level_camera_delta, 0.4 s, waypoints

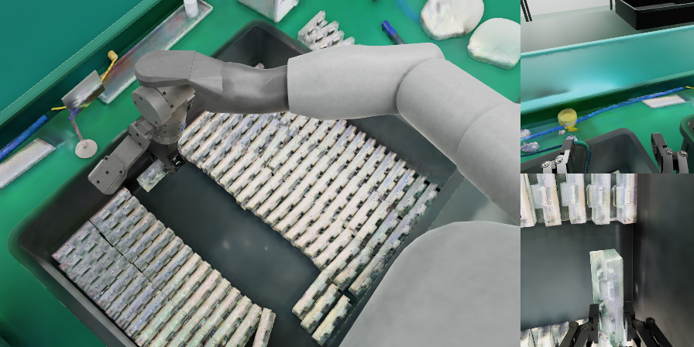R -182 810 423, -21 97 9, -74 -22 63, 22. L -427 555 -6, -57 24 79, 81 -1 59, 72. Camera 907, 0 90 44, 100 0 0

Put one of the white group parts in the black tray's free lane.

R494540506500502499478
